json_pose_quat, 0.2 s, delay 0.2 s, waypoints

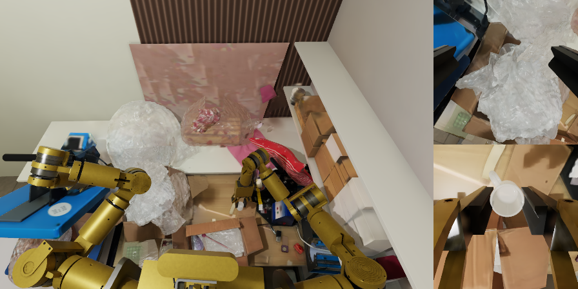R 439 -139 132, -1 0 -100, 15 -99 -1, 31. L 398 477 414, 54 3 -84, 53 -79 31, 91. Camera -102 -38 1292, 63 4 -77, 6 -100 1
{"right": {"position": [0.439, -0.139, 0.132], "rotation": [0.002, -0.997, -0.074, 0.005], "gripper": 0.031}, "left": {"position": [0.398, 0.477, 0.414], "rotation": [0.078, 0.906, 0.315, 0.272], "gripper": 0.091}}

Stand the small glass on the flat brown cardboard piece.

{"right": {"position": [0.453, -0.168, 0.050], "rotation": [-0.002, -0.998, -0.066, 0.001], "gripper": 0.023}, "left": {"position": [0.398, 0.477, 0.413], "rotation": [0.078, 0.906, 0.316, 0.271]}}
